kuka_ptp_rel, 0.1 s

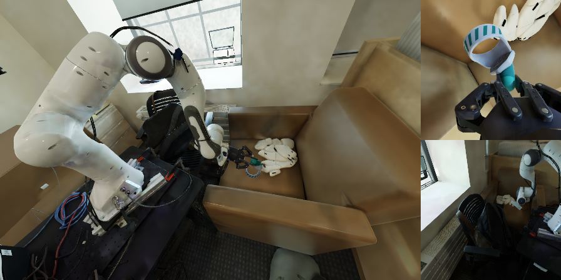R joints -19 62 -13 -112 -136 130 -145, 443 -434 -113, 29 -84 -46, 88 5 48, 32. Camera 15 -549 543, 52 48 -71, 52 -84 -18

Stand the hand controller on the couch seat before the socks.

PTP_REL {A1 0.06, A2 1.46, A3 -0.12, A4 1.41, A5 0.27, A6 0.14, A7 -0.08}
GRIP(0.0)
